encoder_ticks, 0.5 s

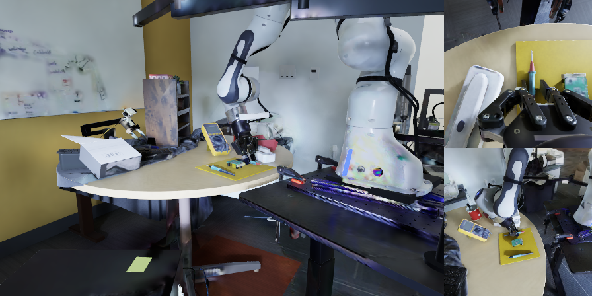R joints -1 34 2 -123 -3 132 -2, 445 5 17, -41 -2 -91, -6 100 0, 33. Camera -335 761 304, 77 -60 -21, -62 -79 -1
2039,2436,2066,654,2016,3548,2027,33

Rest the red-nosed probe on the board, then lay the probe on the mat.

2039,2425,2066,648,2016,3549,2027,0
